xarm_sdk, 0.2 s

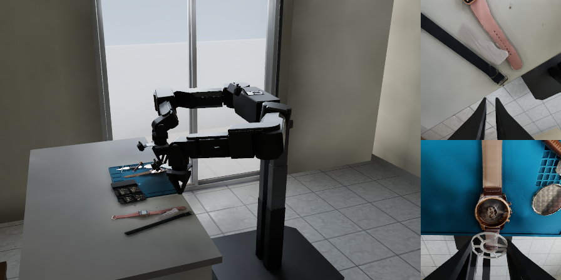R 534 -59 52, -3 1 -100, 1 -100 -1, 42. L 555 343 105, -1 0 -100, -57 -82 0, 11. Base. Camera 898 1687 805, -30 -89 -34, -95 32 0
right.set_servo_cartesian([533.7, -59.3, 52.3, -179.2, 1.5, 0.8])
right.set_gripper_position(360)
left.set_servo_cartesian([554.6, 343.0, 105.3, 179.8, 0.3, -35.0])
left.set_gripper_position(90)
base.move(0.0, 0.0, 0.0)

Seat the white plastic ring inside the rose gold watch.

right.set_servo_cartesian([545.8, -64.1, 48.4, -179.4, 3.3, -0.1])
right.set_gripper_position(335)
left.set_servo_cartesian([554.4, 343.2, 105.3, 179.9, 0.4, -35.0])
